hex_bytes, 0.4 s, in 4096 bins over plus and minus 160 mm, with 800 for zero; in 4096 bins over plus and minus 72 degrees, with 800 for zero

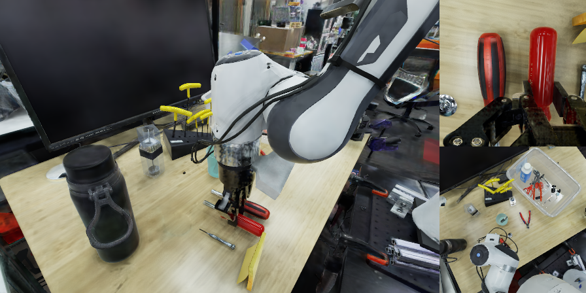R 56 402 320, 8 100 -5, -52 0 -85, 28. Camera 434, 3 55 83, 100 -5 0

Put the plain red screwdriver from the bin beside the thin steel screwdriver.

8077FF805800800800FFF
